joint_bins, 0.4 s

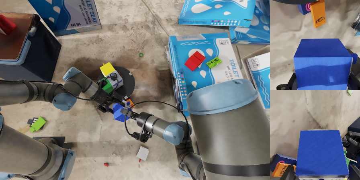R joints 7 -129 -147 49 61 286, 202 42 196, 38 67 -64, 16 64 76, 88. L joints -99 -106 -142 -47 45 -11, 223 86 191, -38 -67 -64, 37 -74 56, 79. Camera 75 7 945, 33 -1 -94, -1 -100 1

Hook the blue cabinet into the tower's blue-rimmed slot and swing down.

127 126 130 128 129 127 254 128 128 128 128 128 128 114
